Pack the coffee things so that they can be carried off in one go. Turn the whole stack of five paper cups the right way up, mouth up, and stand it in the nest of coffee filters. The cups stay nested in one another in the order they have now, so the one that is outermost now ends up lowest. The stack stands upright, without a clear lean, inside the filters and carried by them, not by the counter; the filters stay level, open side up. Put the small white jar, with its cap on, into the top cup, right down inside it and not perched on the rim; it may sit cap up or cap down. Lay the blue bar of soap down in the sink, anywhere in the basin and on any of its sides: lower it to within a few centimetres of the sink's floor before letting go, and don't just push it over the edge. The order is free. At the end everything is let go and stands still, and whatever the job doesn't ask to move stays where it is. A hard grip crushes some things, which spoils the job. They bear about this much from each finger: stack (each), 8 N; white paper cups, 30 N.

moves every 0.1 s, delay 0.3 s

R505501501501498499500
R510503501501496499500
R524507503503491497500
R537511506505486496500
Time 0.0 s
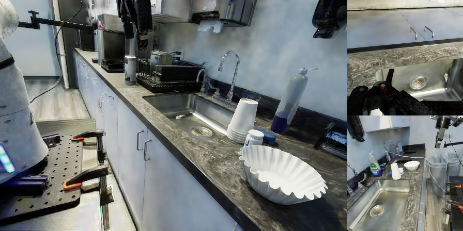C524 R478510366506595531446477581087e358440311

R532510505504488497500
R538511506504486498500
R543511506504484497500
R547510507504483496500
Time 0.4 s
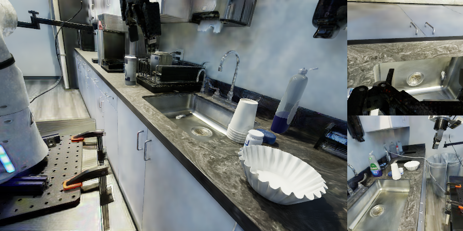C524 R482511366508593535440476576087e362437309

R551511508505482496500
R553512508505481496500
R552512507505482496500
R554513507504482495500
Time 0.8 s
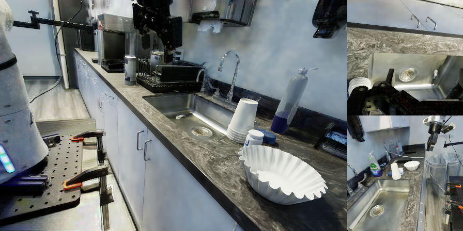C524 R492515368506591541429475566087e376431308

R555513507504482494500
R554513506504482494500
R555513506504482494500
R556514505504482494500
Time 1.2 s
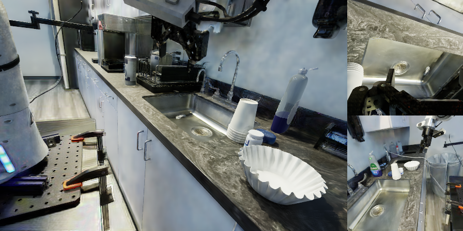C524 R505519370502588547417474550087e393425309

R554513505503482494500
R553513504502481494500
R554513505502480494500
R553512504501481494500
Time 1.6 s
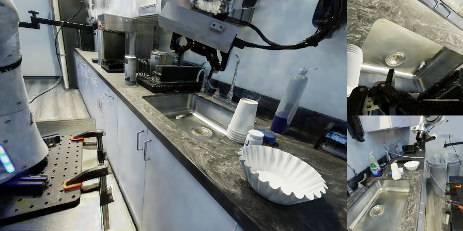C524 R516522372499585553410476536087e408422314

R556514503499480493500
R558517504498479492500
R555521503498480493500
R553524503500480494500
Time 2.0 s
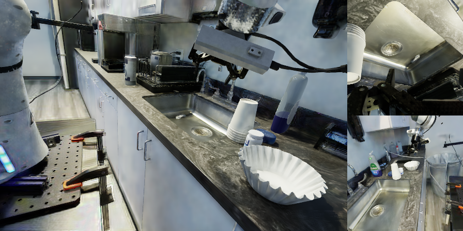C524 R528525374494579561404478519087e424420333

R552523503502479495500
R550518503504480496500
R551516503505480495500
R551514504505480495500
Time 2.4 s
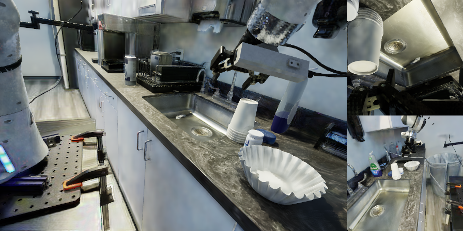C524 R543529376490580560401486502087e441428358

R548513505505481495500
R537509504504486497500
R532508504504487497500
R528506504504488497500
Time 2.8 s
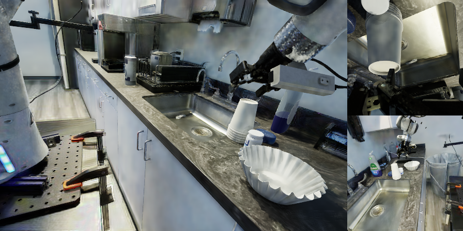C524 R555534377483578561402491484087e458440363

R526503505504489497500
R524502504504490498500
R521502503503492498500
R518502502503493498500
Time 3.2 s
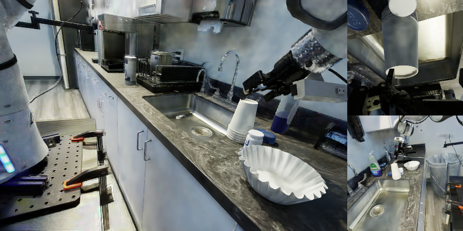C524 R564538378478576561404495472087e468450361

R513500502503494499500
R512499503503494499500
R512499503503494499500
R513499503503494498500
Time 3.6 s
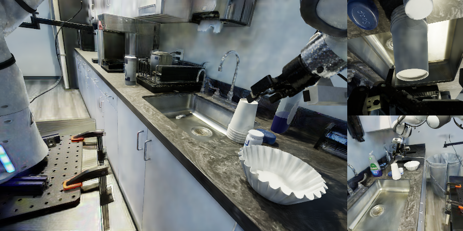C524 R570539379475576560406497466087e473457359

R511499502503495498500
R508499502503496499500
R506498502503496499500
R504497502503497499500
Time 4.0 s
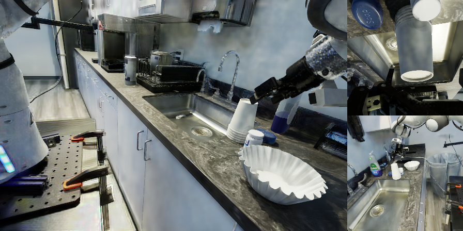C524 R572540379474575560407498463087e476461357

R504496502502497499500
R503496502502498500500
R503496501
R502498500
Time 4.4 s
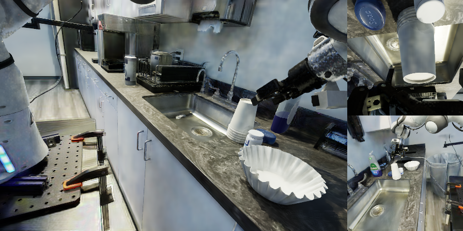C524 R573541379473575560408499461087e477463356

hold
hold
hold
hold
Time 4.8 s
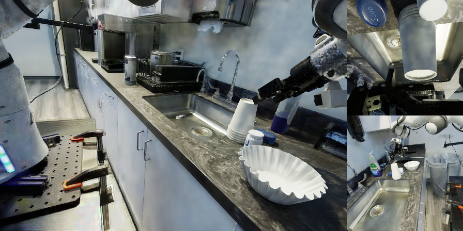C524 R574540379473574561409499460087e478464355

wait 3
R498503503
R497506505
R494514513
R491523519
R490529524
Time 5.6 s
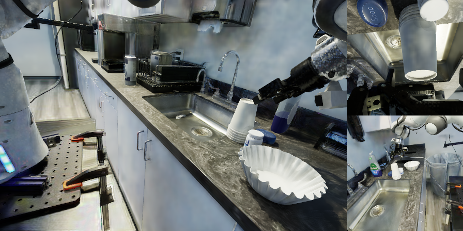C524 R574540380472574561409499459087e478465355

R491531524
R491528521
R493522514
R495518510500501497500
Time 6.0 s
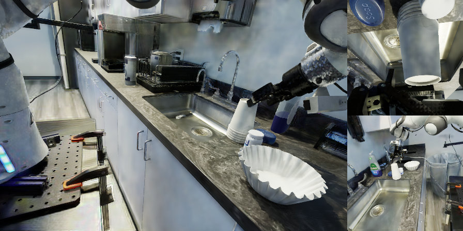C524 R572544384471573561409498459087e478465357

R496514507500501497500
R497512506500501497500
R497511506500501497500
R497511506
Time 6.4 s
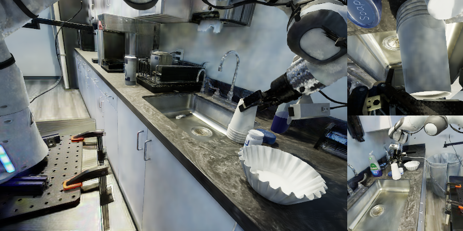C524 R570551390470574561409497458087e477465361

R497510506
R497510505
R497510505
R498508504
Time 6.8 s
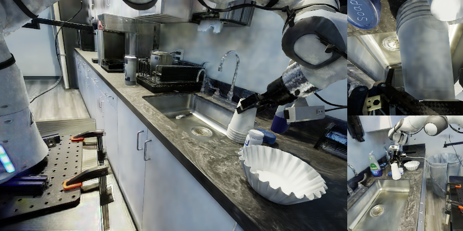C524 R569553391470573561409498458087e477465362

R498506502
R499505501
R499504500
R499504500
